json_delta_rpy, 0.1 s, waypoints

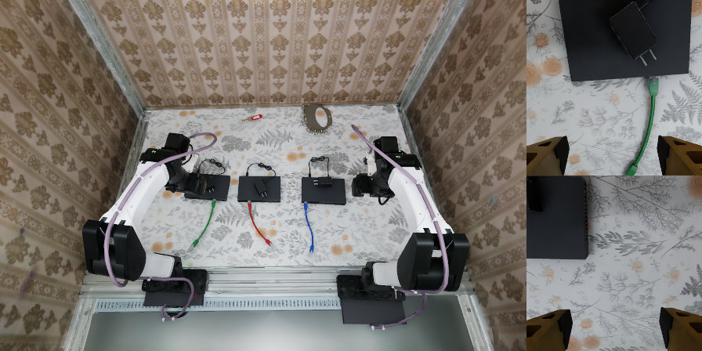R 270 -302 142, 20 0 -98, 1 -100 0, 60. L 269 273 143, 20 -2 -98, -11 -99 -1, 59. Camera -161 -9 975, 50 5 -86, 4 -100 -3

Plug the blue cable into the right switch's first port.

{"done": true}
